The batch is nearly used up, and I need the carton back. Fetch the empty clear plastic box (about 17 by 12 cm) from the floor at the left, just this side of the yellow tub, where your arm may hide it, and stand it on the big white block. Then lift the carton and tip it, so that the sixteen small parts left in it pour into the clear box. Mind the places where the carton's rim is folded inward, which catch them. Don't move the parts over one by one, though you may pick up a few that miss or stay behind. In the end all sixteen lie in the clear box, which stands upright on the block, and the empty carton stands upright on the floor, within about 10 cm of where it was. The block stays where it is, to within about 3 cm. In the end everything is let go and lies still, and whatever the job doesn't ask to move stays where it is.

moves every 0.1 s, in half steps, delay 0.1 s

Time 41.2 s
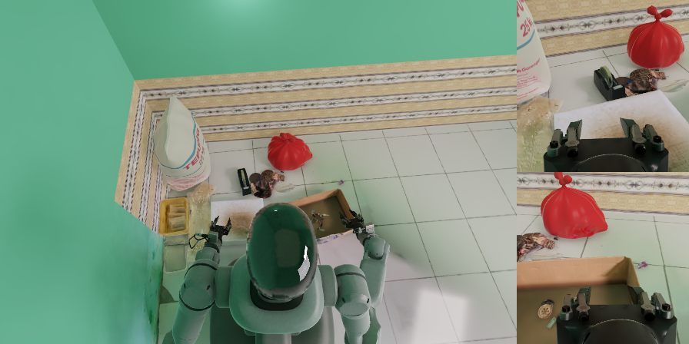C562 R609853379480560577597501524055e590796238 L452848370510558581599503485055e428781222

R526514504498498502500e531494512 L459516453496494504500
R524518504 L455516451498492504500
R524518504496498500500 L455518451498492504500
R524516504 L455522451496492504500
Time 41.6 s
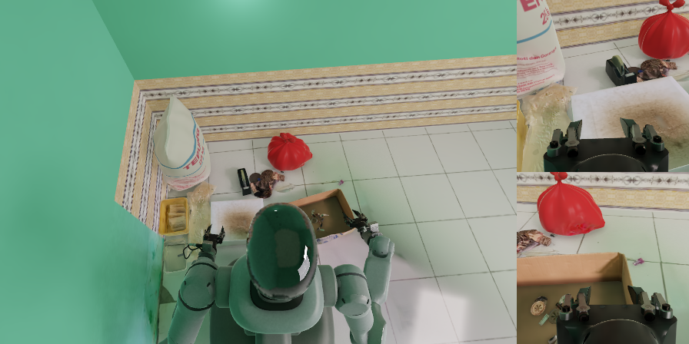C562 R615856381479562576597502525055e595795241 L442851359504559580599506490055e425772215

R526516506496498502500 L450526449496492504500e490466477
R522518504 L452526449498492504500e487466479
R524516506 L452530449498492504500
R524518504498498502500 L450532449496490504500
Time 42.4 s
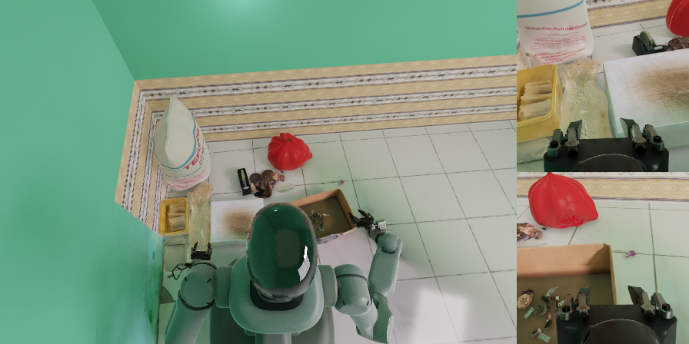C562 R625862383476563574596505526055e602795248 L423862340491561579599512502055e425762207

R514512503 L455538451496492504500
R506504502 L453538453496492504500
L453538455496492504500
L451538455498492504500
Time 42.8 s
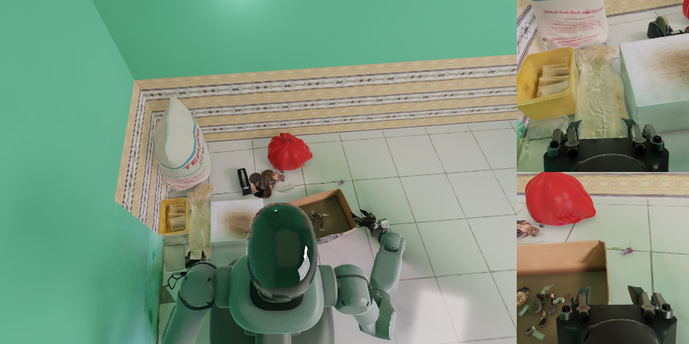C562 R627863384476564573596506527055e604794250 L415868333486562577599514506055e425760206

L455540457498492504500e492498503
L459538459496492504500e488498505
L476524474
L483520479498496500500
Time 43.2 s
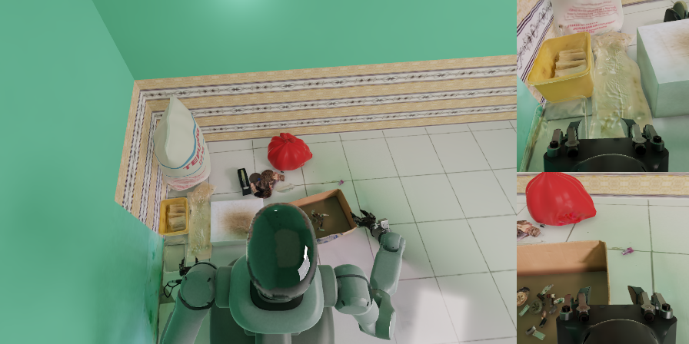C562 R626863384475564573596506527055e604794250 L407875325480562576598517511055e424760207

L481518481
L481518481498498502500
L481514485
L485510491500496502500
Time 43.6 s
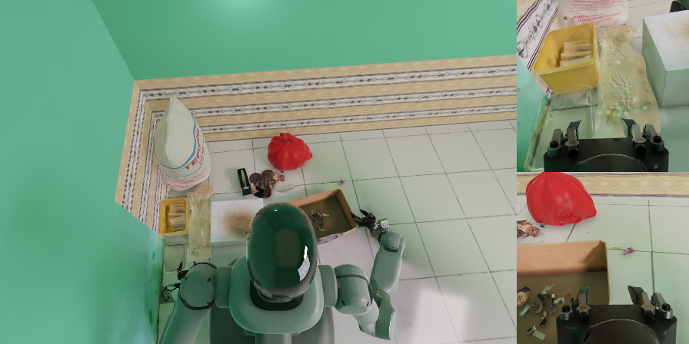C562 R626863384475564573596506527055e604794250 L404877322479563575598518512055e424760207

L487508491
L487508491e488498505
L487508491e484496505
L489510489498498502500
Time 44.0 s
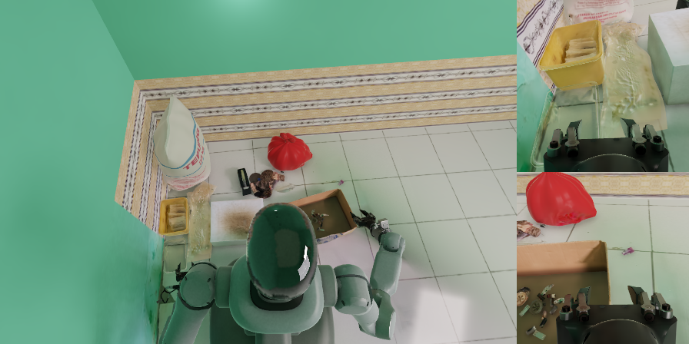C562 R626863384475564573596506527055e604794250 L401879321477562575597518514055e424760207

L495508490
L500504496
hold
hold
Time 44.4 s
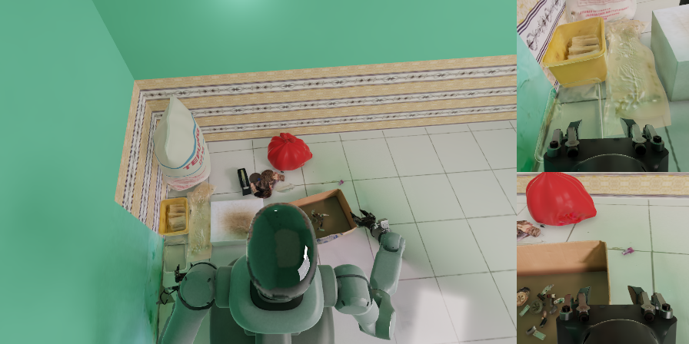C562 R626863384475564573596506527055e604794250 L400880319476563574597519515055e423761208

hold
L495518520
L489532543
L486540557500502500500
L485542551
L490528529
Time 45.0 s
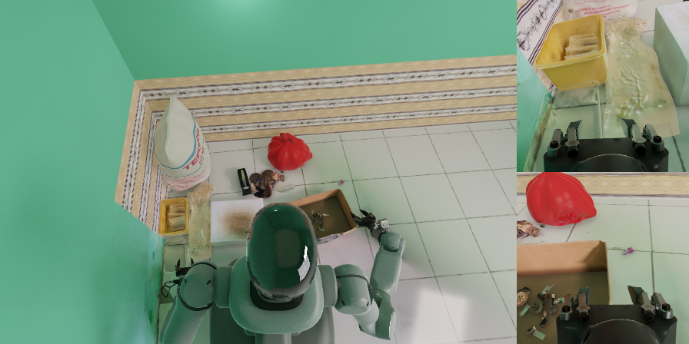C562 R626863384475564573596506527055e604794250 L398885328477562575597519514055e422768213

L491528521
L491532519
L492528523
L493520515
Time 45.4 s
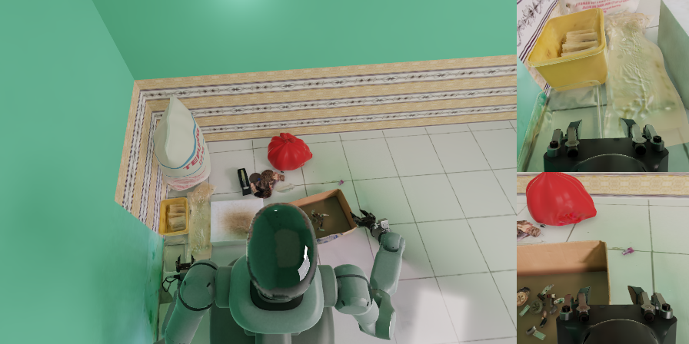C562 R626863384475564573596506527055e604794250 L396892334477563574597519514055e422774219

L495518510
L495518508
L497516508
L496514506
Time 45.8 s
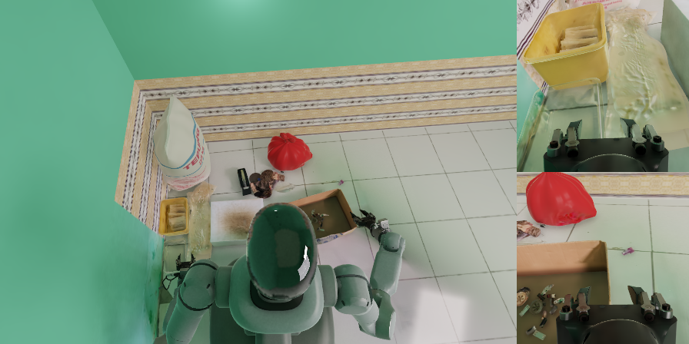C562 R626863384475564573596506527055e604794250 L396895335476563574597519514055e422777222

L496512506
L496514506
L496512506
L498506504500502500460
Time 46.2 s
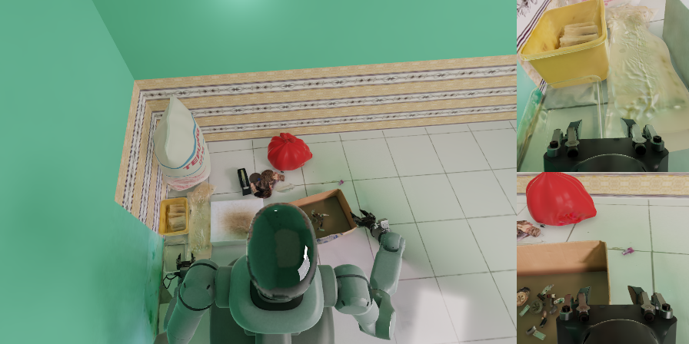C562 R626863384475564573596506527055e604794250 L395898337476563574597519515055e422779224

L500502500500502500460
L500500500500502500460
L500500500500500500474
L500500500500500500488
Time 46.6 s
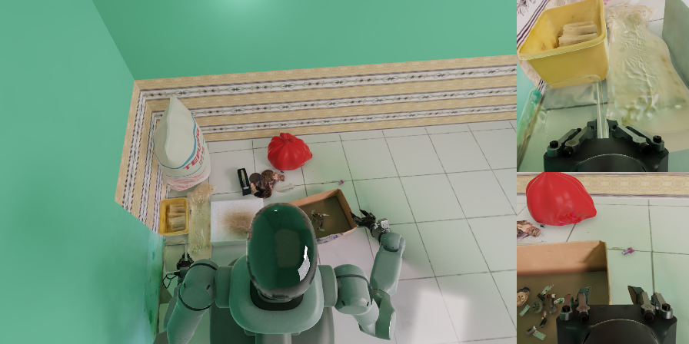C562 R626863384475564573596506527055e604794250 L395898337477563574597519514008e422779224

hold
hold
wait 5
L508466501
L516434503
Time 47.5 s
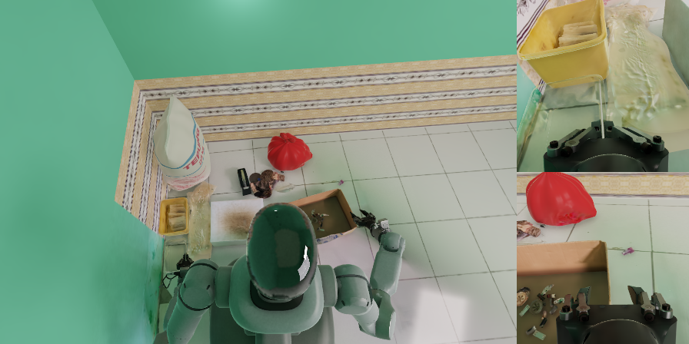C562 R626863384475564573596506527055e604794250 L396897336477564574597519514002e421777222

L521406511
L521400517
L527398518
L533396520
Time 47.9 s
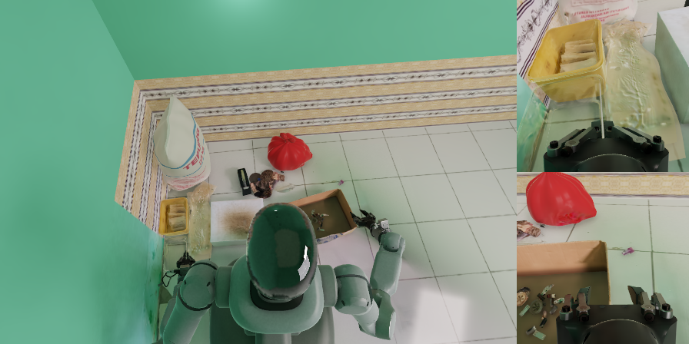C562 R626863384475564573596506527055e604794250 L399882337477564573597519514002e420770216

L550398527502504500498
L560402532
L565424536504506500498
L567448536504506500498
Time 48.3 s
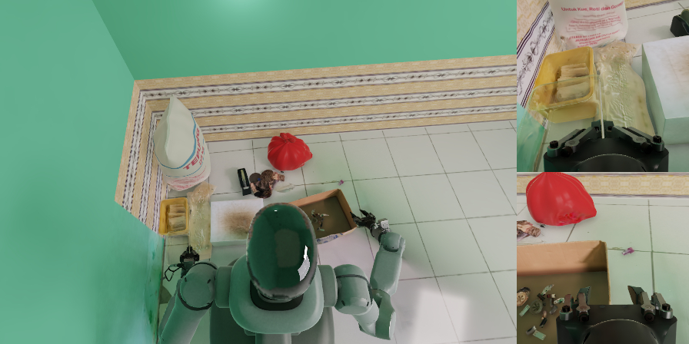C562 R626863384475564573596506527055e604794250 L409864341478564574597520512002e420763211

L564464528
L542474521
L544482525502504498498
L556490528500506500498
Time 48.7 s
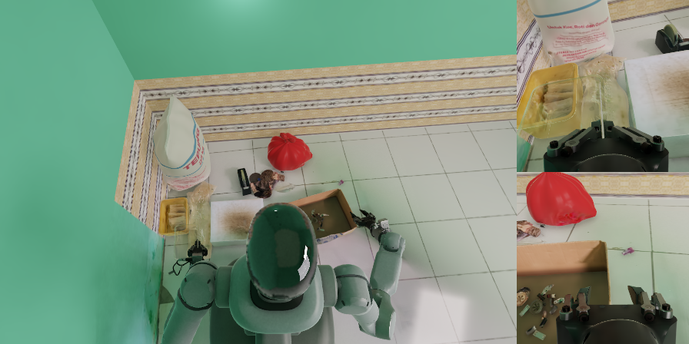C562 R626863384475564573596506527055e604794250 L420858346480564575598520509002e422765212

L571488537502506500498
L548492523
L548494523502504498498
L556496528500506500499
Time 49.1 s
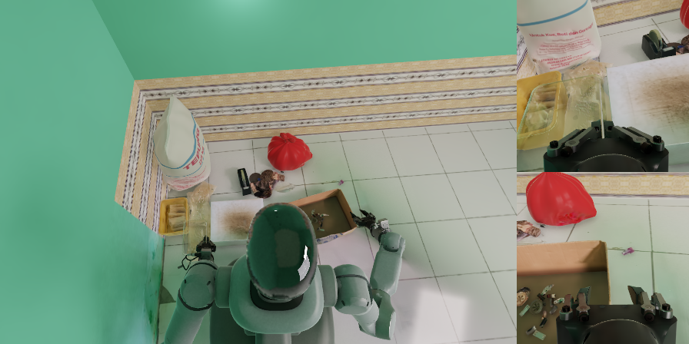C562 R626863384475564573596506527055e604794250 L431857351483563575598520506002e423770214

L569494535502508498499
L546496525
L544498523500504500498
L556500526500506502498
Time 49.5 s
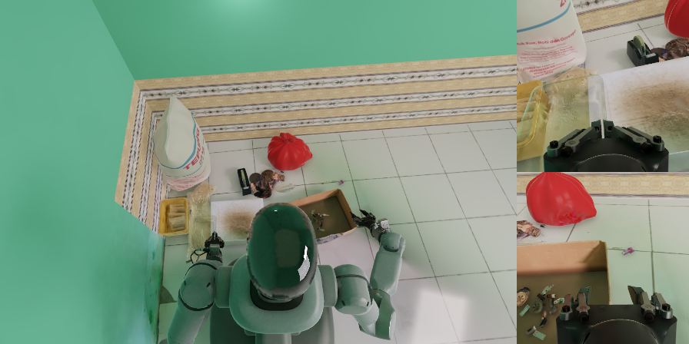C562 R626863384475564573596506527055e604794250 L441857356486563576598519502002e425775218

L570496533502508500498e500532534
L545500519e492520527
L546500521500508498498
L556502526498508500499
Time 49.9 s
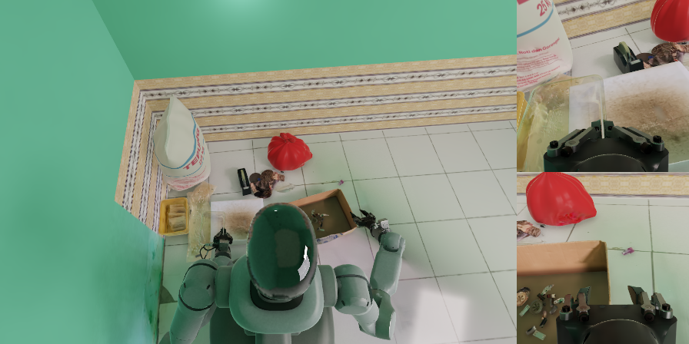C562 R626863384475564573596506527055e604794250 L453857361490563577598519497002e426781224

L566498534500510500499
L546498523502506500499
L544502521500506500499
L556502526500508500498e495526542
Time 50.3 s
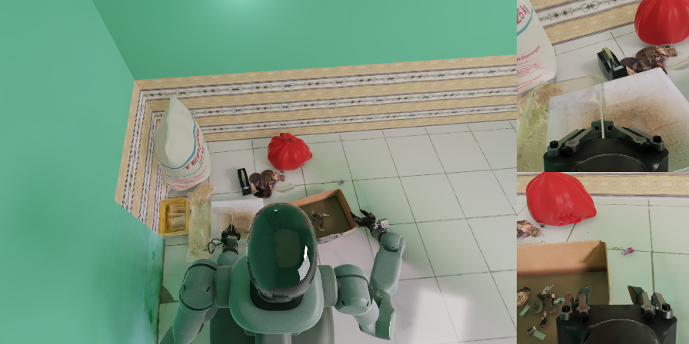C562 R626863384475564573596506527055e604794250 L464857366494563577598519491002e428786230

L568498533500510498499e493530551
L545502519500508500499
L546502521500508500499
L556506526500510500498
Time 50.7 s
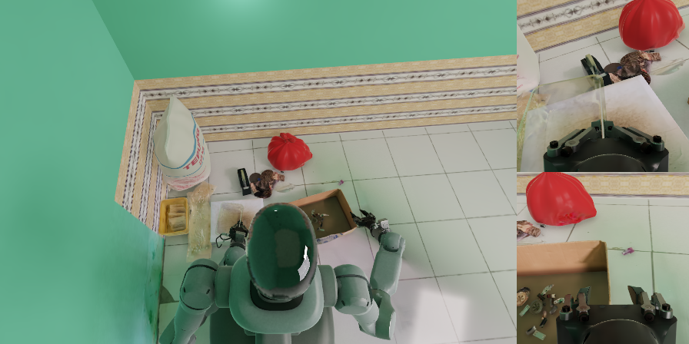C562 R626863384475564573596506527055e604794250 L474857371499563578597519486002e428790236

L568504533502512500499
L541506519500506500498e495516540
L539516517498506500499e493516543
L542522521500508502498
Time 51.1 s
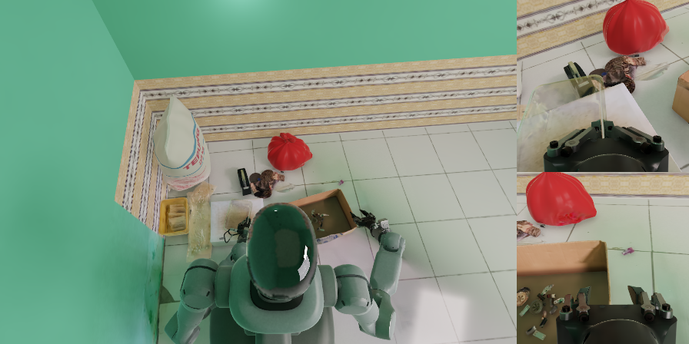C562 R626863384475564573596506527055e604794250 L485858376504563578596519480002e430795245

L545524519500508500499
L535520514500506500498
L519522509e492506529
L508524503e486504525
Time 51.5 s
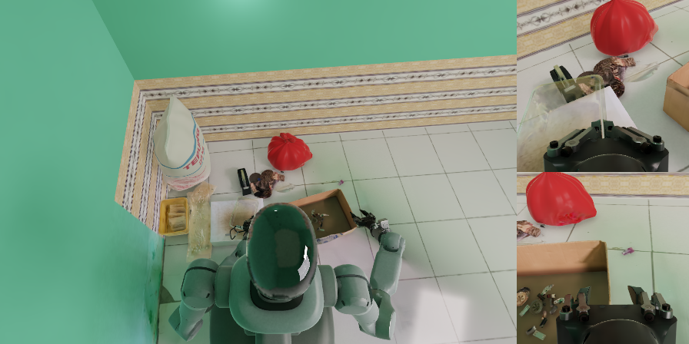C562 R626863384475564573596506527055e604794250 L492862379507563578595519476002e431797250

L498526500
L500520500
L500518502
L502514502e489500517
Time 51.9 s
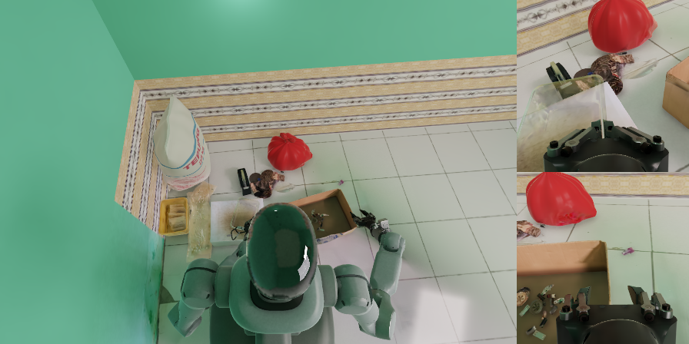C562 R626863384475564573596506527055e604794250 L492866379507563578595519476002e429798253

L502514502e487500519
L500514502
L498510500
L498504500
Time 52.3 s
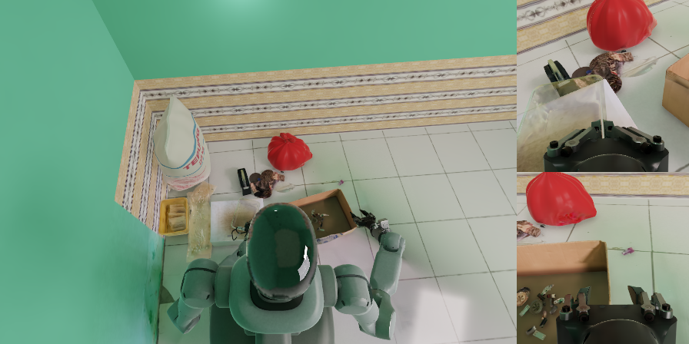C562 R626863384475564573596506527055e604795251 L493869379507563577595519475002e428798255

hold
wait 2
R495514518 L500500500500500500540
R489526539 L500500500500500500540
R483538549500498498500 L502474494500500500536
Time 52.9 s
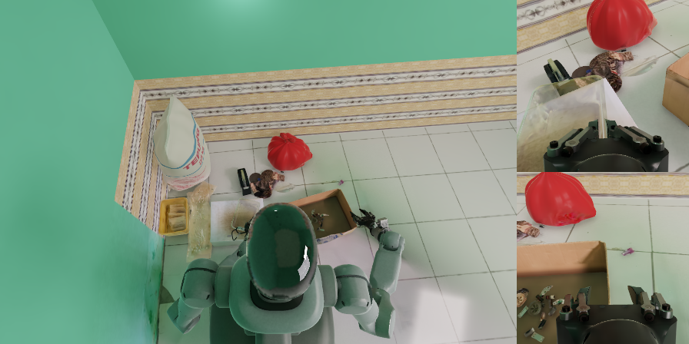C562 R626865388475564573596506527055e604795254 L493869379507563577595519476029e428798255

R479544550 L503448486500500500516
R481548543 L491430481502498498505e473484482
R483550537 L472432478502494498500e466478476
R487540521 L475450482502494498500
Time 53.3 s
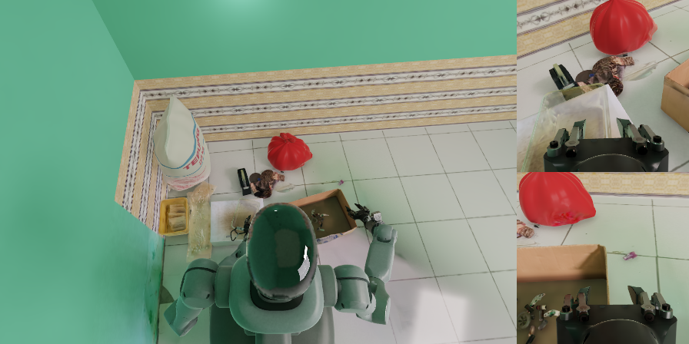C562 R623873397475564573596505528055e603798264 L490858376505563578595519477044e425796252

R491536513 L465466482504490496500
R493536513 L441476482504486498500
R493536513 L434480478504486498500
R492524505500498500460 L435482482504486498500e468472472
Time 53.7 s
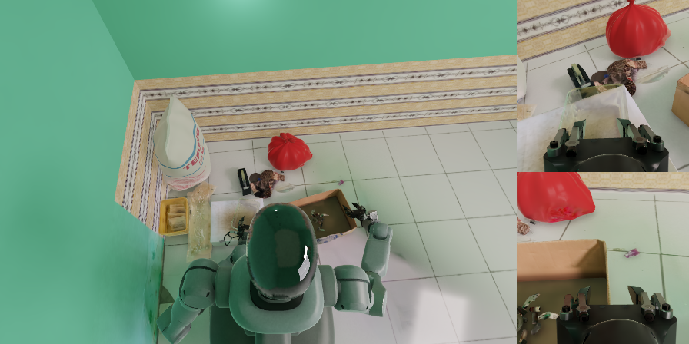C562 R621880400475564573596505528055e602798269 L480853372501561579597518486044e420791246

R496510500500498500460 L431488481504484498500e468470474
R498504498500500500460 L429488483506484498500
R500500500500500500475 L429492481504484498500
R500500500500500500488 L425496481504484498500
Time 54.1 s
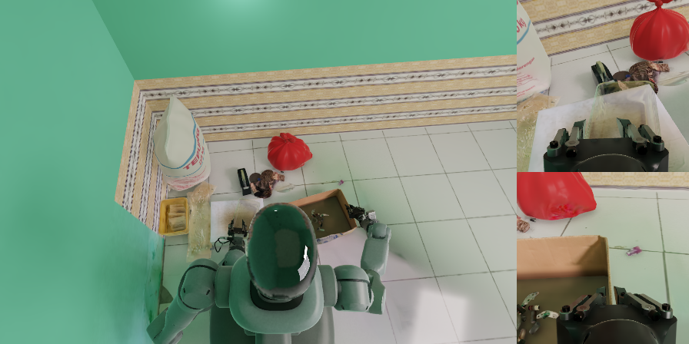C562 R621881400475564573596506529004e601799270 L466851368493558581599516497044e415786240

L427494483504484498500
L425498483504484498500
L427496485504484498500
L427500483504484498500
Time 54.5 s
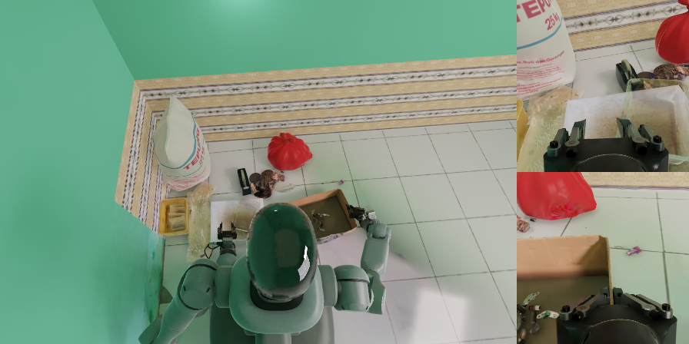C562 R621881400475564573596506529004e601799270 L452851365485556581599514509044e412780234

L427500483504484498500
L427500481504484498500
L433502483504486498500e502480472
L455502489502492500500e507488480
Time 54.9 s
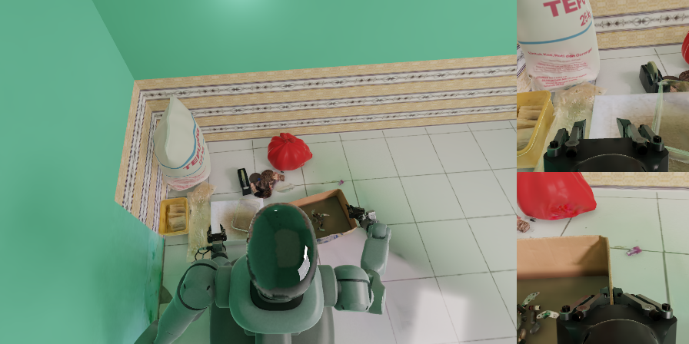C562 R621881400475564573596506529004e601799270 L439851362478554581598511519044e410776230

L463502490500492500500
L465500492502492498500
L467500492502492498500
L471502492
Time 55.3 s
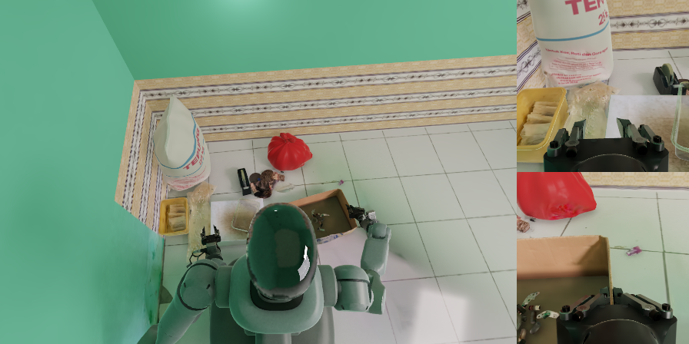C562 R621881400475564573596506529004e601799270 L431851360474553580596509525044e411774227

L478502494500496500500
L480502493
L484500495502496500500
L484500495
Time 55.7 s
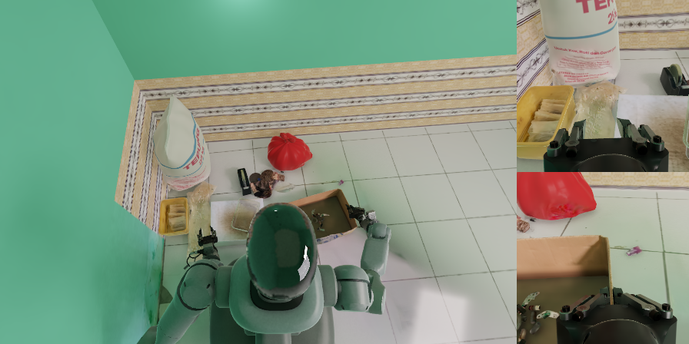C562 R621881400475564573596506529004e601799270 L428851359472553580596509527044e411773226

L484502495500496500500
L484502495
L490500497
L496500498
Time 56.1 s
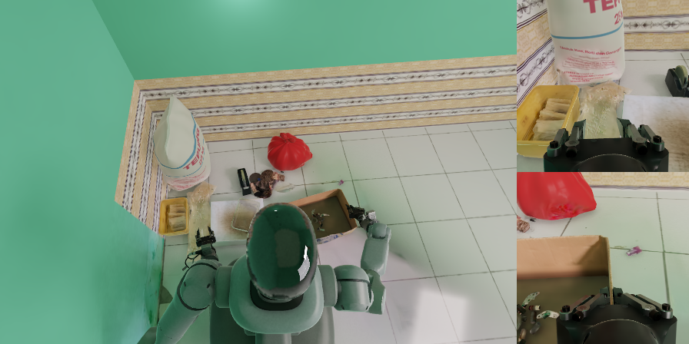C562 R621881400475564573596506529004e601799270 L425851359471553580595509529044e411772225

hold
hold
R492462499496502506497
R484424499495506512497
R464394506496508522497
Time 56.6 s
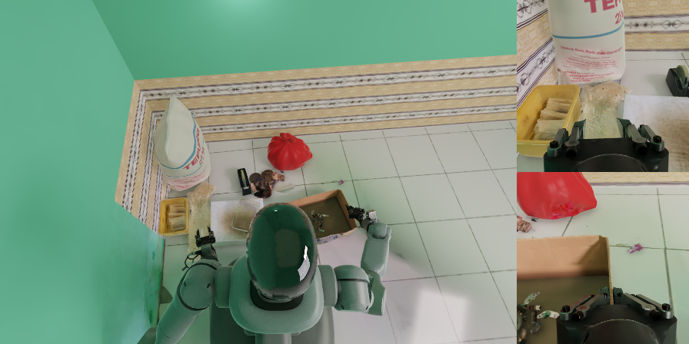C562 R620878398474566571596510527004e601799268 L425851359470553580595509530044e411772225

R448388508494510528497
R428398503492512531497
R416406500490512531497
R406414498488512531497
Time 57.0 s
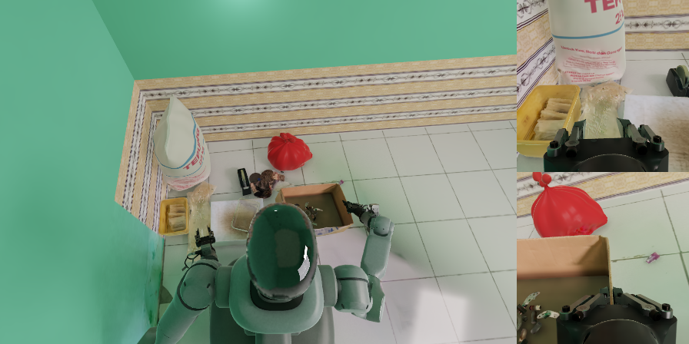C562 R607856399466563570593534515004e604796263 L425851359470553580595509530044e411772225

R403428485482508527497e674378466
R398446473478506528497e641390484
R391458465476504526497e602412497
R401464467479504521497e566438503
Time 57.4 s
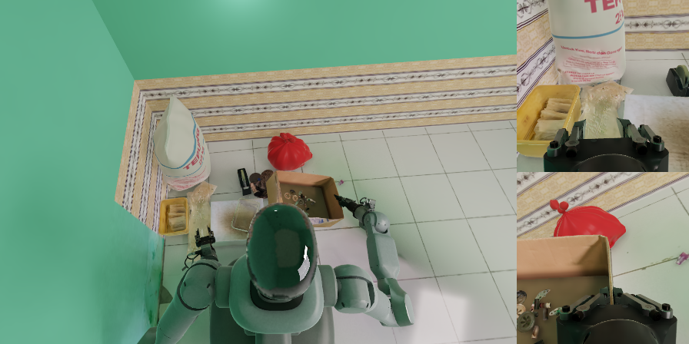C562 R592845398460563567586552503004e621784258 L425851359470553580595509530044e410772225

R441476482491498511497
R453480491493502511497
R441474492489506515497e509492507
R421462493491504519497e509494509
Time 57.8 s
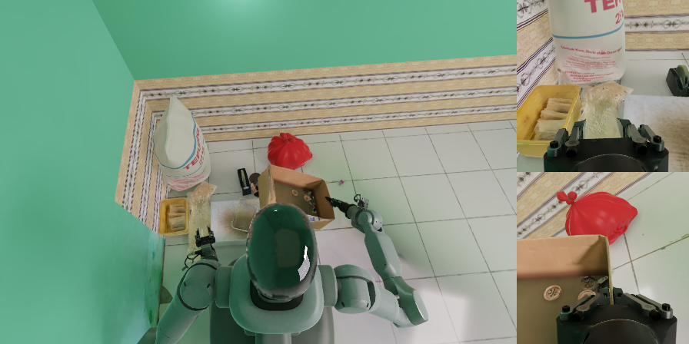C562 R580841395455564563580560496004e627779259 L425851359470553580595509530044e410772225

R449476493495502510497
R451480493493504511497
R437478490489506515497e505496512
R419468491489506521497e511492517
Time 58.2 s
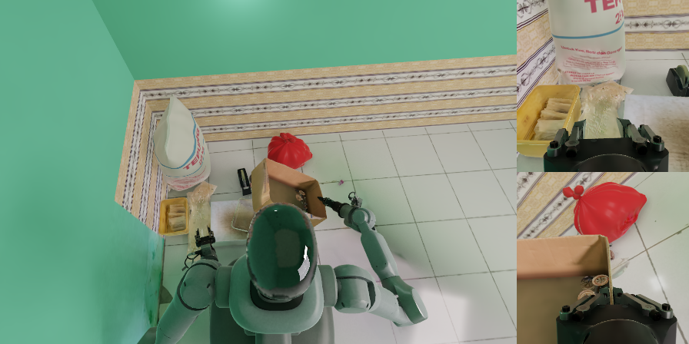C562 R571838393453564560575565490004e627779260 L425851359470553580595509530044e410772225

R451480491495502510497
R451486489493502511497
R439484488489506513497e507496518
R419476488487506517497e510494525
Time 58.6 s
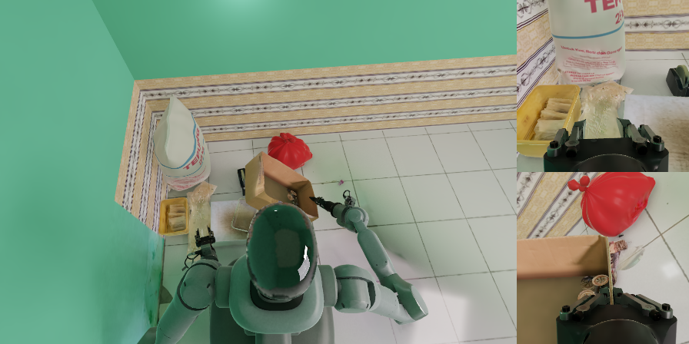C562 R558834391449563558567572481004e628779262 L425851359470553580595509530044e410772225

R447486486493500511497
R449490485493502511497
R437490484487506513497e499502520
R417484482485506517497e496506526
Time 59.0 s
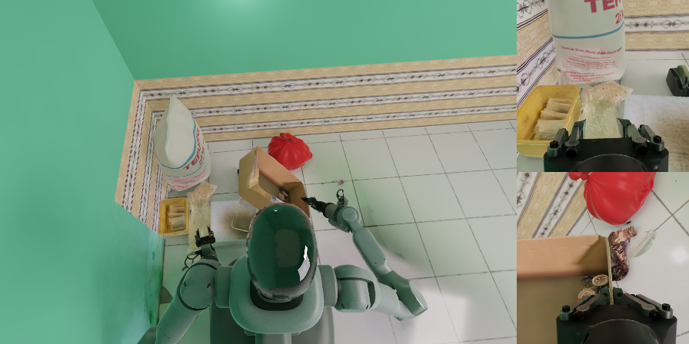C562 R549833389446563555561575474004e628779265 L425851359470553580595509530044e410772225

R447490486493502511497
R447494484491502511497
R435492482487504513497
R416486480487506517497
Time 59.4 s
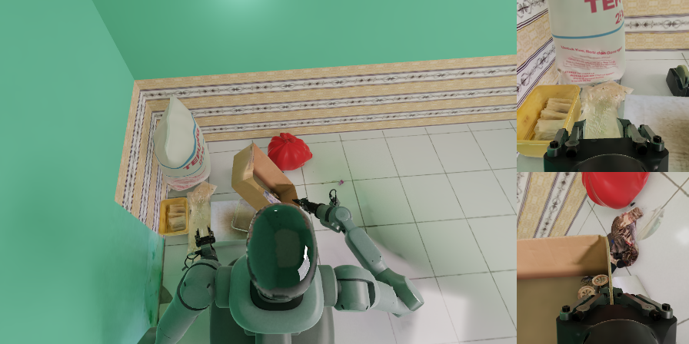C562 R536832385443564551553577464004e626782268 L425851359470553580595509530044e410772225

R443490486493504513497e483516509
R445492484491502511497e481516509
R439496482487504511497
R418492478485506515497
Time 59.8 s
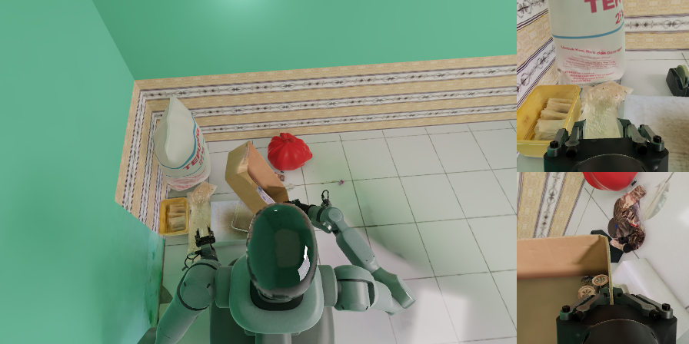C562 R525831382440564549546577456004e620786270 L425851359470553580595509530044e410772225

R443492484491504513497
R443494482491502511497
R436498478487504511497
R418498474485504515497
